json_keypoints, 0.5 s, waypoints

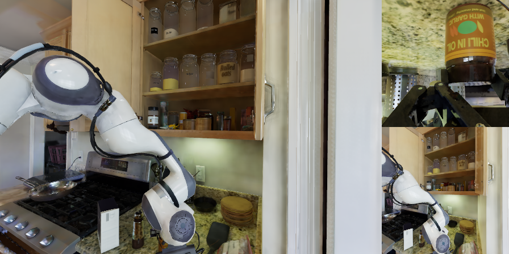R 590 -98 85, 59 57 -57, -69 72 -1, 59. Camera 44 -480 530, 90 44 0, 44 -90 1
{"arm": {"points": [518.2, -165.9, 153.6, 616.9, -126.2, 85.5, 562.3, -69.4, 85.0]}}

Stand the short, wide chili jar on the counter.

{"arm": {"points": [517.7, -164.0, 152.8, 625.8, -135.7, 83.0, 551.1, -57.1, 83.5]}}
